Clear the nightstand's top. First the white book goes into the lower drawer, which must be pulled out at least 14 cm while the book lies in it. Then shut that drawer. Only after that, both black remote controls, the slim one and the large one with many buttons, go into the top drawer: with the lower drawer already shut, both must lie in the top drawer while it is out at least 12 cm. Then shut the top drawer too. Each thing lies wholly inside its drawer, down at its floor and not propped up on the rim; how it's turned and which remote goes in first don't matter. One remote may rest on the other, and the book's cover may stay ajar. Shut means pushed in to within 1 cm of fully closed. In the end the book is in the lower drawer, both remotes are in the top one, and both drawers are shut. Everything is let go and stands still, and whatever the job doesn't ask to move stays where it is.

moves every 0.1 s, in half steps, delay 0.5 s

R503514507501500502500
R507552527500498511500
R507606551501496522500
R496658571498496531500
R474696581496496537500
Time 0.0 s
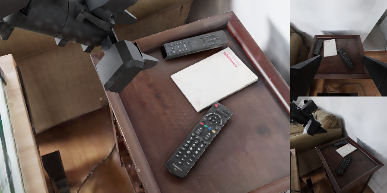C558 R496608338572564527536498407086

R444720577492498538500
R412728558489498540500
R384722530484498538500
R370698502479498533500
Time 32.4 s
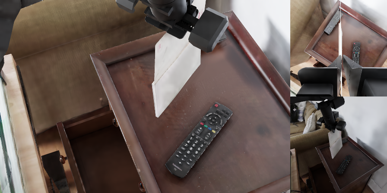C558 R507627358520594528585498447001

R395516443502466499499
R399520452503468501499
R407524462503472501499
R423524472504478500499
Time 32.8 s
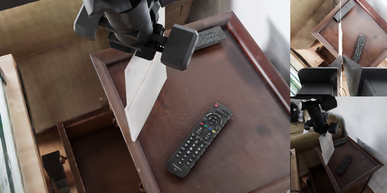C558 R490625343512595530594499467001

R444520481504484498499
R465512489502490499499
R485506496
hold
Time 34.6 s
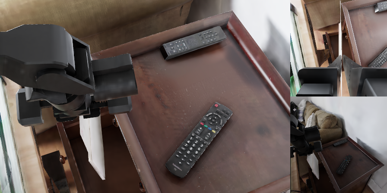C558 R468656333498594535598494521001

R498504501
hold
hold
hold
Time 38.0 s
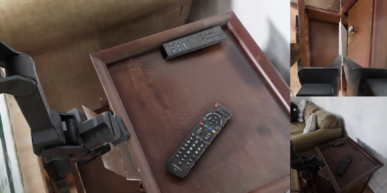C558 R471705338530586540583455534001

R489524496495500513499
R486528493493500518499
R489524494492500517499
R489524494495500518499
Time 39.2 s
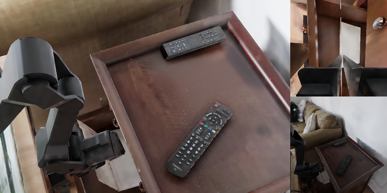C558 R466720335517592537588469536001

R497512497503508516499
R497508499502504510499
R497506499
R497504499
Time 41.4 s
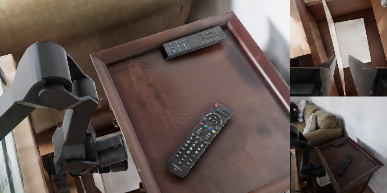C558 R464725336508595531600491501030

R499490503499532507500
R495478498498530510500
R492474497498530512493
R490472498498530512493
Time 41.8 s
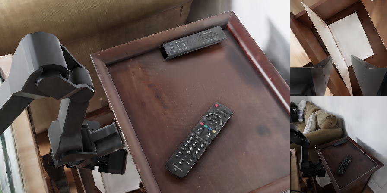C558 R464725337512596526597494477042

R490472498499532509495
R491472495498532510500
R497484497499518507500
R497494499499506503500
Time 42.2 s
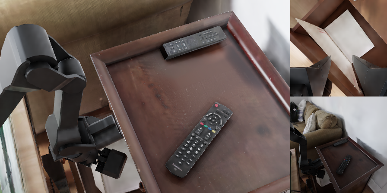C558 R463721337511597523591499459039

hold
hold
hold
hold
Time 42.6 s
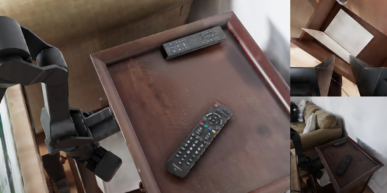C558 R461717336509598519581504442033

hold
R494500496499514503494
R489500496500528504494
R484502494498534505491
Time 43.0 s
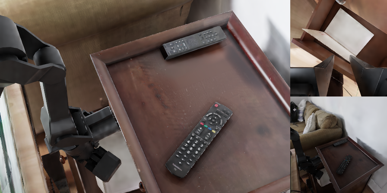C558 R461716336509598519582504442033

R486502493498536505500
R487500495497536503490
R486500493498536505500
R492510497498528505495
R499520498496522506500
R503526501495522504495
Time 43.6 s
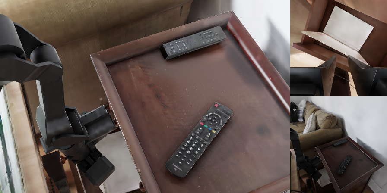C558 R458717335510598516568505426017

R503528501493526505500
R503522501495520504500
R512518502501508497500
R519516505505500491500
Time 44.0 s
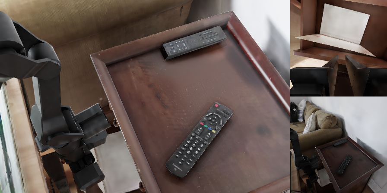C558 R456719334510599511549505413011

R527516506505500487500
R527516506505500487500
R527518506505500487500
R522516506505500487500
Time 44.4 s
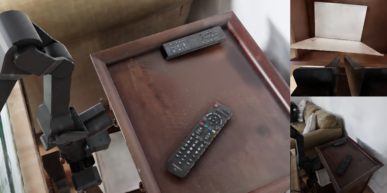C558 R457723334509599507539503408008

R519518505504500489500
R519520503504500489500
R519524505504500489500
R519524505504500489500
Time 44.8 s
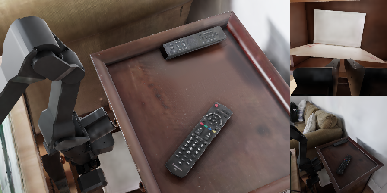C558 R462726335518598511539503408008

R519524505504500489500
R519524503504498489500
R517522504504498489500
R514524503503500492500
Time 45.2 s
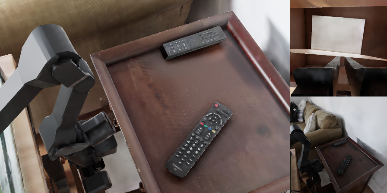C558 R466731336526595515539503408008

R513526501502502495500
R513526501502500495500
R514526503502500495500
R514528503502500495500
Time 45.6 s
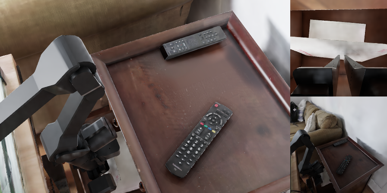C558 R470736336533593517540503409008

R514528503502500495500
R513524501
R502504499500500500506
R489484496497500503506
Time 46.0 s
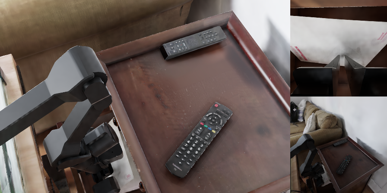C558 R472741337536592518540503408008

R482476493496500506500
R484476494496500506500
R484476494496500506500
R484476494494500507500
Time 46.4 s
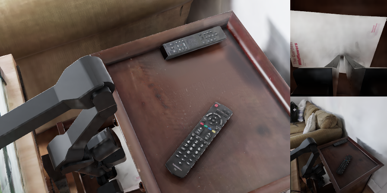C558 R474745337538591519540503408011

R484476494495500509500
R487480495496500506500
R485480491496502506500
R485478491495502509500
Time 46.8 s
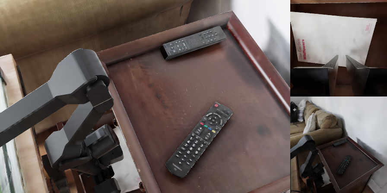C558 R471739336534592517540502408014

R481478491492500512500
R481480491492500512500
R483480490492500512506
R483478490494502511506
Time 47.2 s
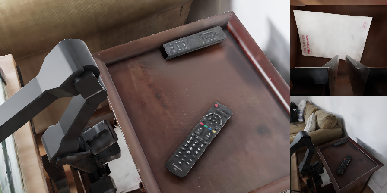C558 R468734334529595513539501408014

R480478489492500512500
R482480488491500510500
R491488493496500506500
R496496500
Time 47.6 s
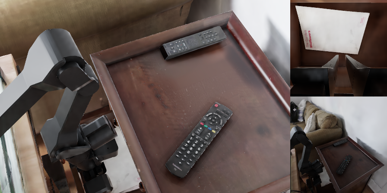C558 R464730332521597509539500408018

hold
hold
hold
hold
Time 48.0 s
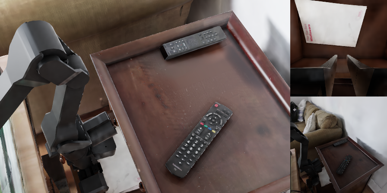C558 R461726331516599504539498408020

R489500494496500506500
R476500489495500513500
R473498488494500516500
R476498489493500514500
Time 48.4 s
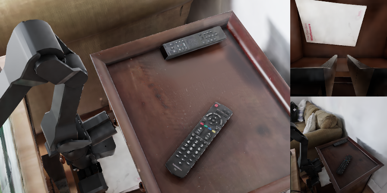C558 R461726331516599505539498408020

R480498489495500513500
R476498489495500513500
R475498487494500516500
R473498488494500516500
R478498490495500513500
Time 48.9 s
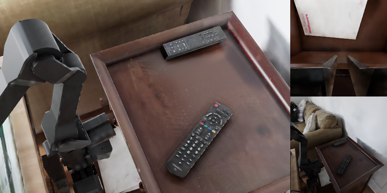C558 R455726328505600500539498408020

R478500490494500511500
R476502491495500513500
R474502490495500513500
R482502493496500511500
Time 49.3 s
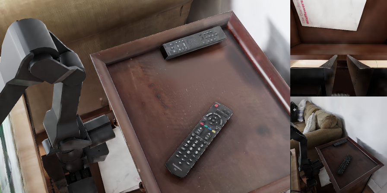C558 R451725326495600496539498408020

R493512499
R503524501
R505530502
R505528502
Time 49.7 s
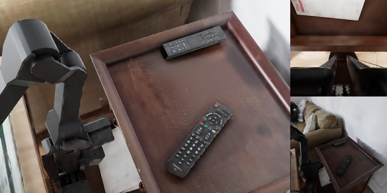C558 R445725324486599492539498408020

R505516502501500497500
R508506503502500495500
R511502504502500495500
R510504502502500495500
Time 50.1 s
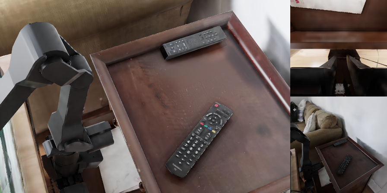C558 R445729323484598492539498408020

R510504502
R512502503502500495500
R518502505503500492500
R525502507503500488500
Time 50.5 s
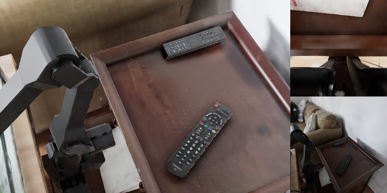C558 R446731324487599493539499408020

R530502509504500485500
R533500510506500484500
R533500512508500483500
R533498512507500482500
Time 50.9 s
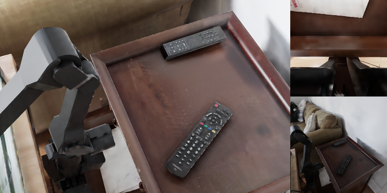C558 R448732325490599495539499408020

R533498510505500482500
R535498511505500482500
R533500512507500482500
R532502513509500481500
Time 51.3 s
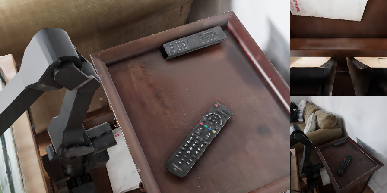C558 R453732326499600498539499408020

R534500514507500482500
R532500513507500482500
R532500513507500482500
R531500511507500482500
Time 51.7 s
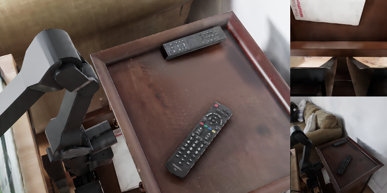C558 R459733329512599504539499408020

R528508510506500484500
R526516510504500485500
R524520511505500487500
R526520510505500487500
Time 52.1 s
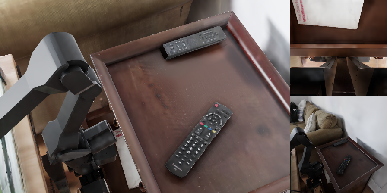C558 R464733331522597508539499408020

R526520510505500487500
R524518509505500487500
R524516509506500489500
R526516510504500489500
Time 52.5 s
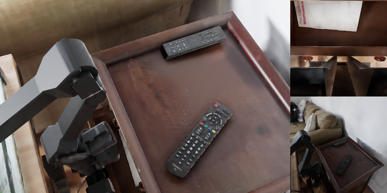C558 R469736332532594511539498408020

R527518512504500489500
R527516512504500489500
R525514509504500489500
R520514507502500490500
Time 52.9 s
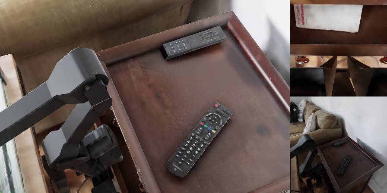C558 R472740334539591514538498408020

R516510506503500492500
R518504507503502492500
R519500509505500491500
R521500508504500489500
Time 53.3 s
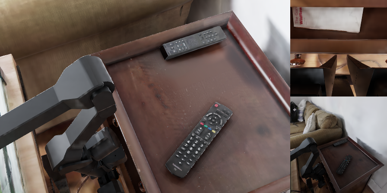C558 R477744336544588517538498408020

R516500506505500491500
R516498506503500492500
R514498507503500492500
R517500508503500492500
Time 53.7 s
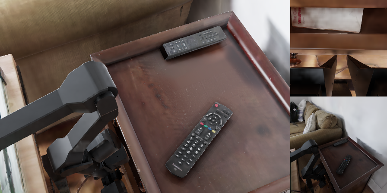C558 R480745337549585519538498408020

R516500506503500492500
R513500505503500492500
R513498505503500492500
R513498505503500492500
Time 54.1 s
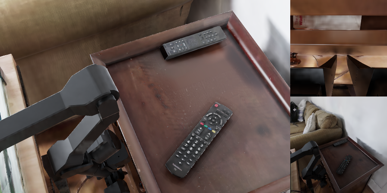C558 R482746338553582520538498407020

R513500505501500493500
R513500505502500495500
R513498505503500492500
R512498503503500492500
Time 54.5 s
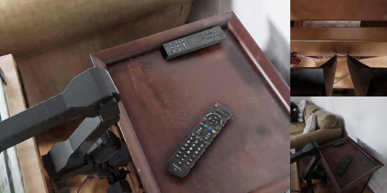C558 R484746339557579522538499407020

R512498503503500492500
R512498503504500489500
R512498502503500492500
R510498502
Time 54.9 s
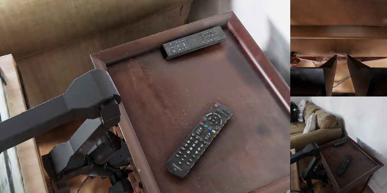C558 R485746339559577523538498407020

R507498501
R504498500
R505498502
R505498502
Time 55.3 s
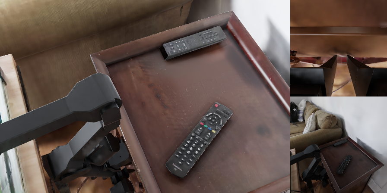C558 R487746340563574525538499408020

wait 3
R491500495496500506500
R477504492494500516500
R471504488488490518500
R467508488486478517500
R466508486484472518500
R467508488486472517500
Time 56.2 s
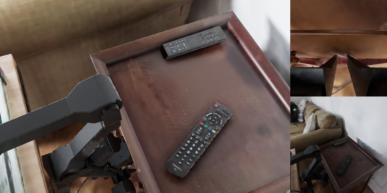C558 R487746340562575524538498408020

R466508486486472519500
R467508488488472518500
R472502490487468510505
R476498495485464500505
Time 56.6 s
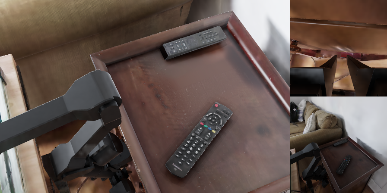C558 R482746337549584524551495414020

R479496496486460497505
R478498494486460497500
R476496495486460497500
R477496497486460497500
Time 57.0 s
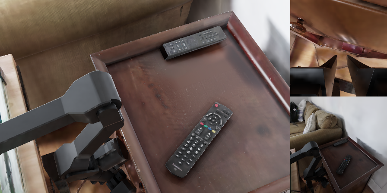C558 R478747335537589525565494424022

R479496496488460497500
R477496497488460498500
R477496497488460498505
R477496497490460498505
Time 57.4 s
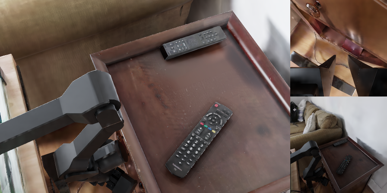C558 R475746335532591527585485450025

R481496497493462494500
R487496499495464493500
R488496503497464493500
R488496503497464493500
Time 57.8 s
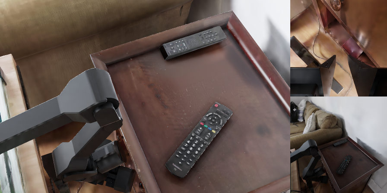C558 R472745335527592528594480473027

R488498503498466494500
R490498502497466493500
R488498503497464493500
R490496502499464492500
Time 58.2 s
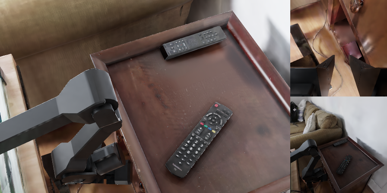C558 R470743335524592531597475499030

R488496503499466492505
R488496503499466492505
R488496503498466490505
R490496502500464489500
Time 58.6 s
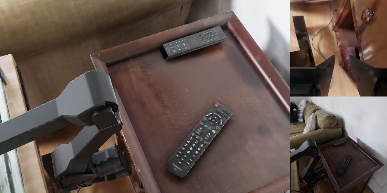C558 R469742336521591536591469526030

R489488505497464488500
R490478507494464487500
R491474508492464486505
R491476508492466486505
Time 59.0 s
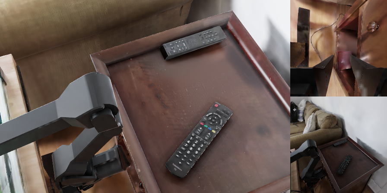C558 R468741337518590540580463547035

R489476509491464484500
R488476507492464486500
R490476507492464486500
R492476508492466486500
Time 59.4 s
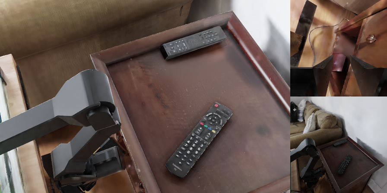C558 R467737339517590541562458566038

R490476507492466486505
R491476508492464486505
R495480513490472487500
R499484518490480487500
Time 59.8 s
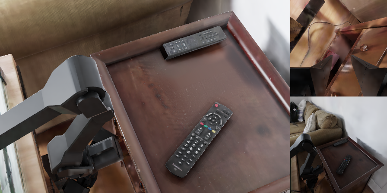C558 R466732341516590540539457581039

R501486522491484489500
R502486521489484490500
R504488520489486490500
R502488521489484490500
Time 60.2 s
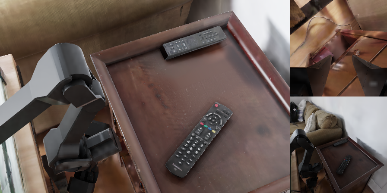C558 R466727344517591539516459590044

R506486524490484487500
R504486520491484489500
R503488518489486490500
R504488520489486490500
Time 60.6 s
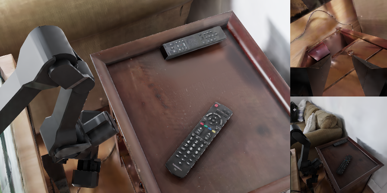C558 R466725347520592534505464593044

R504488520490484487500
R505488517492484486500
R508486518491484484500
R509486522492482482500
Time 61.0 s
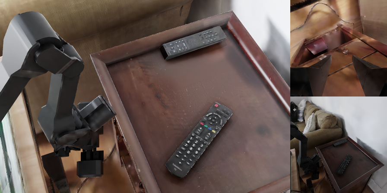C558 R468721352525592530490472595044

R508490518494484485500
R504490515492486486500
R504488515492486486500
R502494510494490492500
